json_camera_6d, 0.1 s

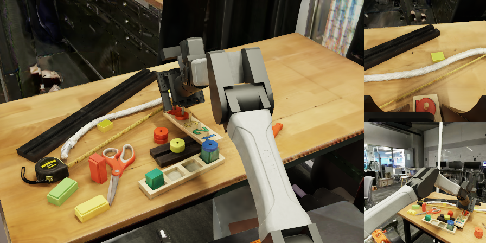R -18 -37 1183, -37 13 92, 90 -21 39, 62. Camera 669, 0 -83 -57
{"arm": {"position": [-0.018, -0.037, 1.183], "rotation": [-0.245, -0.969, 0.038, 0.897, -0.212, 0.389], "gripper": 0.062}}

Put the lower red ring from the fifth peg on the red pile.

{"arm": {"position": [-0.017, -0.036, 1.184], "rotation": [-0.245, -0.969, 0.040, 0.898, -0.211, 0.386], "gripper": 0.062}}
